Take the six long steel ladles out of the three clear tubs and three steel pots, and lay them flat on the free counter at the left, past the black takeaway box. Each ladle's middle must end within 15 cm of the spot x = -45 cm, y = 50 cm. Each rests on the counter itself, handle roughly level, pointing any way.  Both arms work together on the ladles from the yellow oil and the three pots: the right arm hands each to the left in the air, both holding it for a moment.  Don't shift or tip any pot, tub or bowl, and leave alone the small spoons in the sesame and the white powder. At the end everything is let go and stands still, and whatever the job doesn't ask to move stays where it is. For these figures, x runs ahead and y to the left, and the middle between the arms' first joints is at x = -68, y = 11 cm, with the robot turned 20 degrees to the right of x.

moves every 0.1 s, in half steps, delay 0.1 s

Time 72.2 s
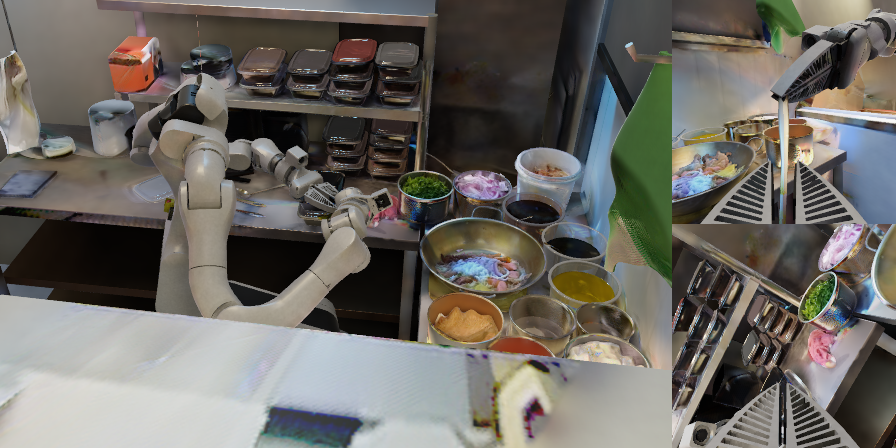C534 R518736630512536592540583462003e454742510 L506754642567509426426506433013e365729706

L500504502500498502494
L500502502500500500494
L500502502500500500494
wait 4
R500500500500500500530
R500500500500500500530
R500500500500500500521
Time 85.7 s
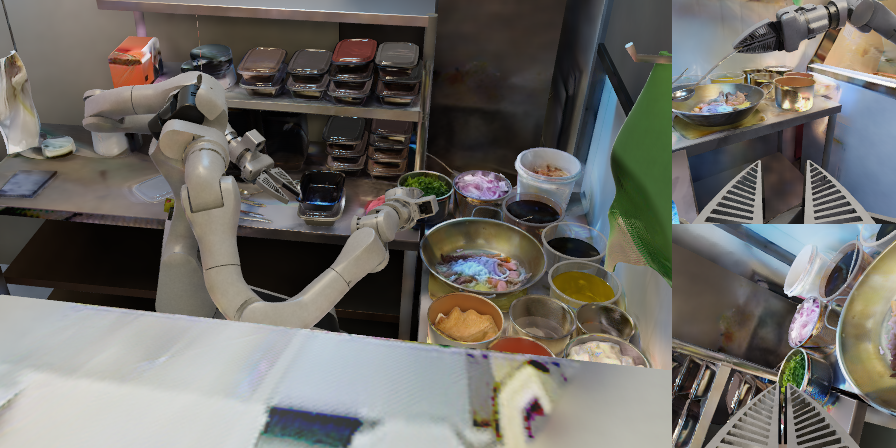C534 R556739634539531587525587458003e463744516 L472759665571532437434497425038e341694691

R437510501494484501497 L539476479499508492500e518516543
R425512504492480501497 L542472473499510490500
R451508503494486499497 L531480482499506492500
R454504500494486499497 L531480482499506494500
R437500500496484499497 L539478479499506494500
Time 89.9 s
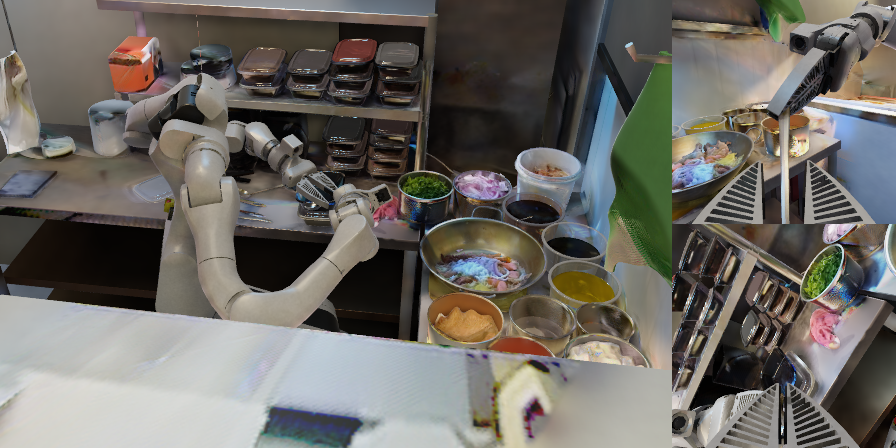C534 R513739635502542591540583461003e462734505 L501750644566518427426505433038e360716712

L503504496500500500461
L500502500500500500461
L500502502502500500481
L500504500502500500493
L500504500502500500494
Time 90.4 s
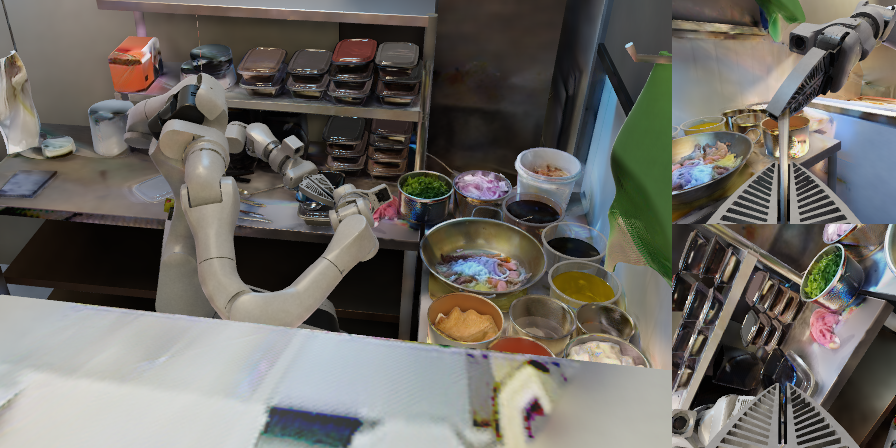C534 R513739635502542591540583461003e462734505 L501750643566518427426505433007e361717713

L500504502502500500494
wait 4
R500500500500500500529
R500500500500500500529
R500500500500500500521
L500496498
hold
hold
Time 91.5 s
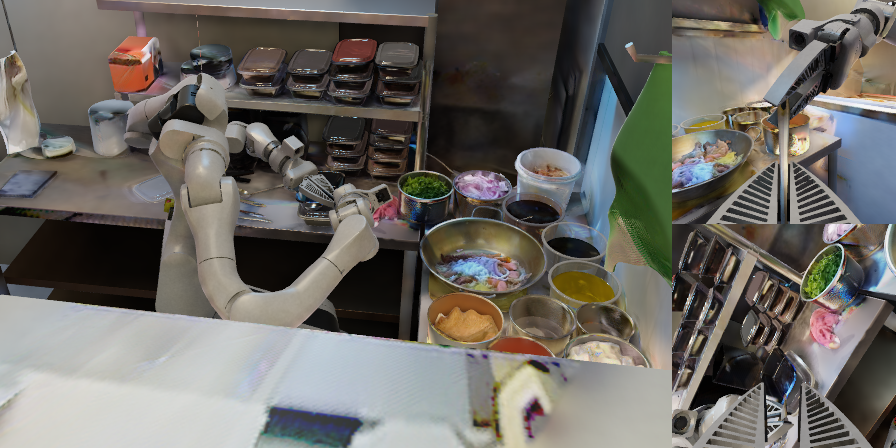C534 R513739635502542591540583461031e462734505 L501750644566519427426506434007e361717713

hold
R500492482
R499484466
R504486458 L500486516499494494494
R512492459498502502500 L501476534499490490494
R526496471498506500500 L493472554499486494494
R532504484500506500500 L481474562496484499494
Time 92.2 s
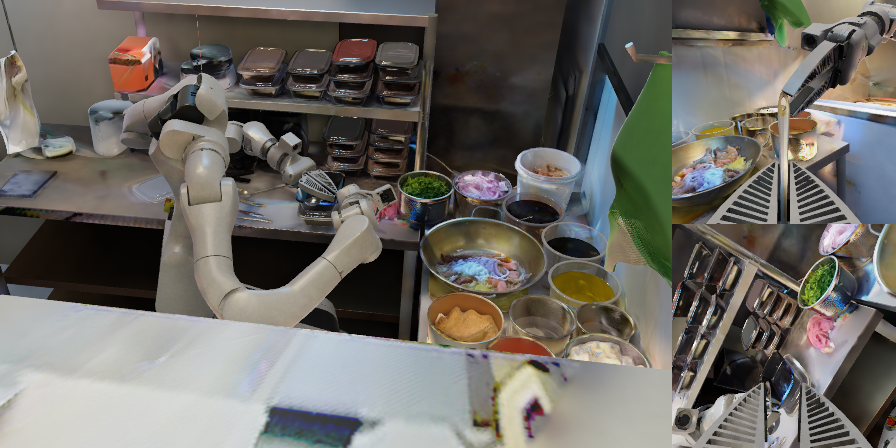C534 R517735627504542591540583460031e461731502 L501747648570516431429509430007e358715710

R536504491500506498500 L478476556494486501494
R542506500500506498500e514496502 L472482557493486505494
R549510509500506498500e519498507 L468484560492484511494
R559508508501510496500 L463488562492482513494
R541502508501508496500 L474496539494488511494
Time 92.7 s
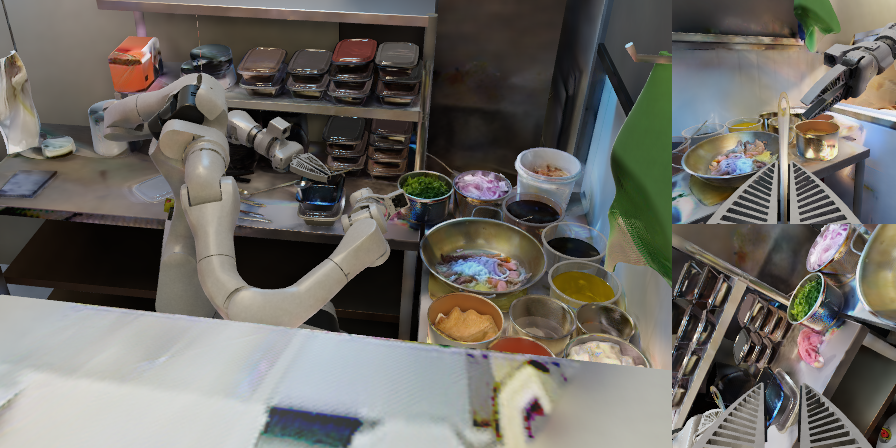C534 R525737626509541591538583458032e463730503 L496741662578516439438504422007e348706701

R537504509500506498500 L472500541494488511494
R549512509500508498500 L466496554492486515494
R559510510500510498500 L461498561491484519494
R537504507500506498500 L473500537494490513494
R541504508501508496500 L471502538494488513494
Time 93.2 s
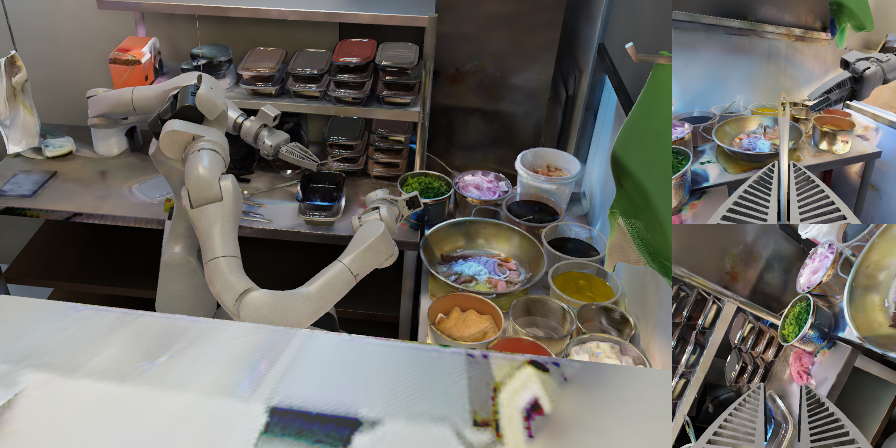C534 R538739629516541590536582456032e467733507 L488740677583522449449492414007e342692693

R551512509500510498500 L464500554492484515494e484462455
R559514512500512498500 L457504563491482519494e485460449
R537506507500508498500 L475502537494488511494
R537506509500506498500 L475504535494488511494
R551516509500510498500 L467502550494484517494
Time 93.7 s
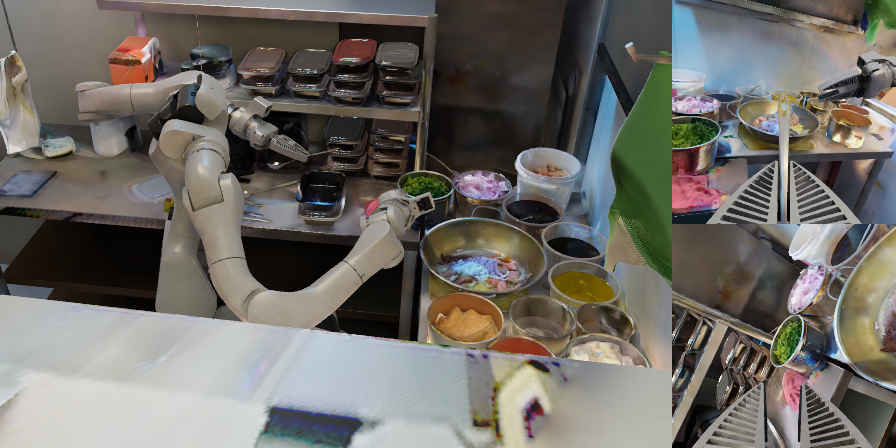C534 R549741631524540589535582454032e470736511 L481740688585530457461482410007e339683685

R559512510501512496500 L462506559493482519494e493478461
R559514512500512498500 L459512561493480519494e494494457
R561514514500512498500 L463508564493480519494
R559512512501510496500 L464508558494482517494
R559514512501512496500 L462516559495480520494e499494476
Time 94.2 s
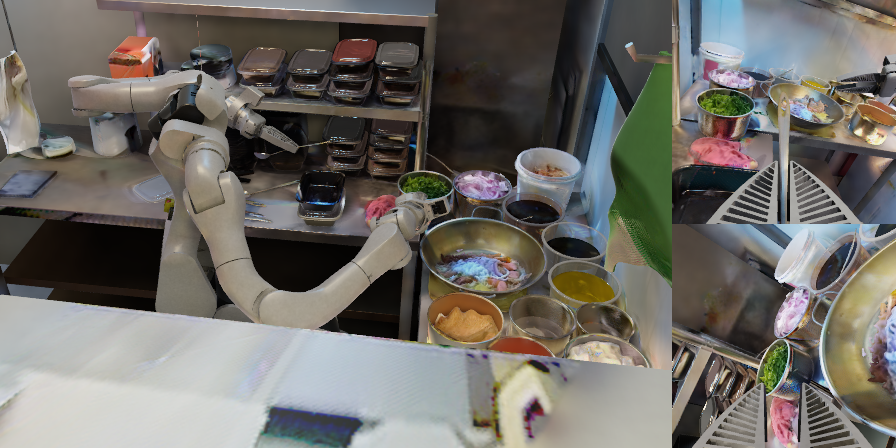C534 R563745634533539586532581451032e474740518 L472740703585542469479472406007e338676677

R561514514500512498500 L461518563495478522494e497506475
R555514514500512498500 L468514554496480518494
R559512512501512496500 L468518554498480518494
R563518513500512498500 L466524560497478520494e499502492
R555512514502510498500 L469522552498480518494e497518494
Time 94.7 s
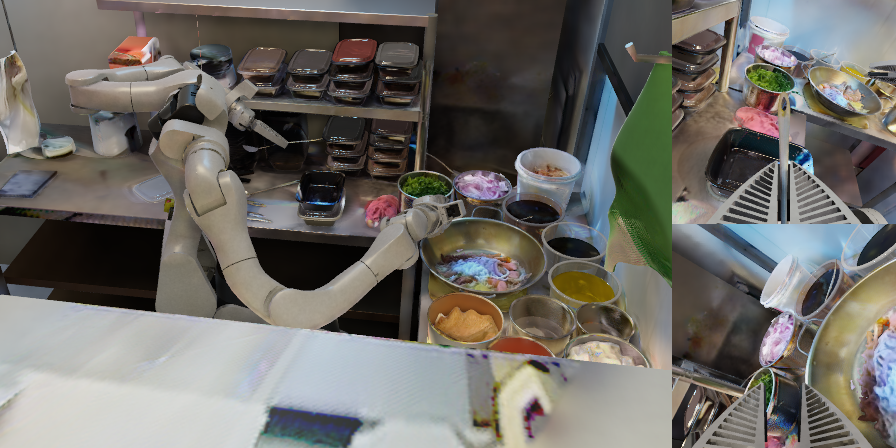C534 R576749636542539582529580448032e477743524 L464744716582554481499468405007e338672674

R557510514503512496500 L475524549500480514494
R563516515501514496500 L472532555502476516494
R553512513500512498500 L476526545502480516494
R555510514500510498500 L478534541504482517494e499526508
R565516515501512496500 L482544544506478517494e497542510
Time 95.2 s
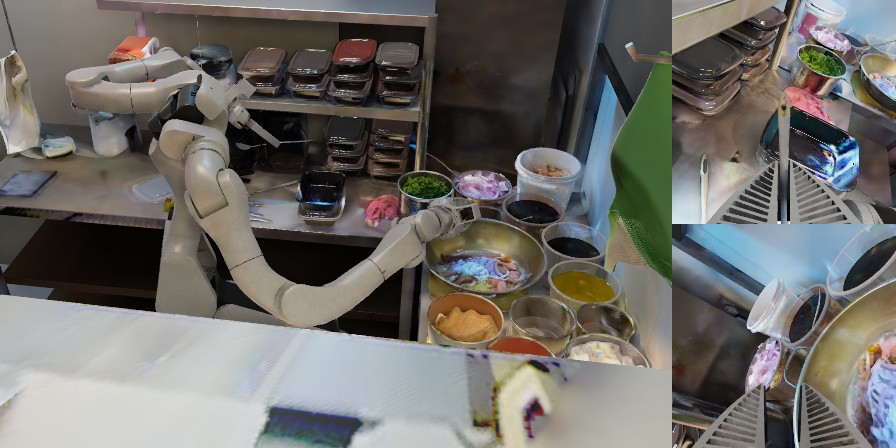C534 R592754639552537577524580445032e480745533 L456752731573568498524472407007e338673674

R555512514501512496500e512508544 L491534533504482513494
R552512515501512496500e512508548 L496540528508484513494
R563516515500512498500 L498554532514482514494
R553512513500510498500 L499546520511486510494e499538506
R552508515501510496500 L508548513513486508494e499550504
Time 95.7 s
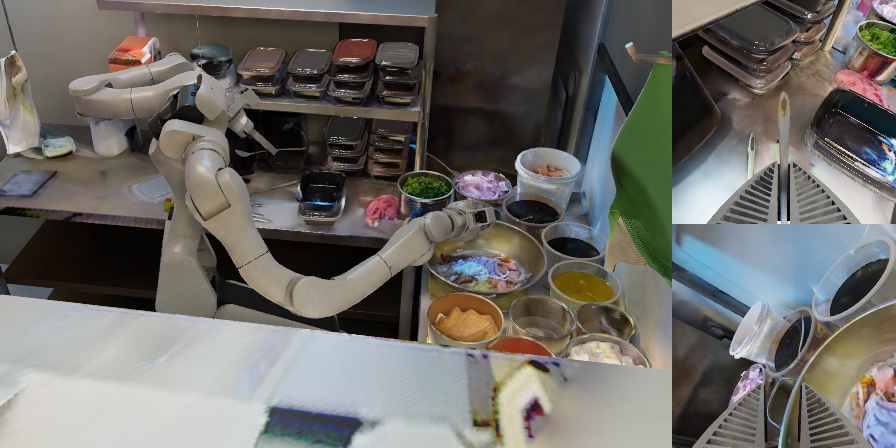C534 R607758642561536570520579442032e484746543 L453764741562576517543485411007e338680677

R560512516501512496500 L514560514519484511494
R555512514500510498500 L517550508517486508494
R547506512500508498500 L519544507518490504494
R541506512498508498500 L520544505520492505494
R535506511498506498500 L520536501516492502494
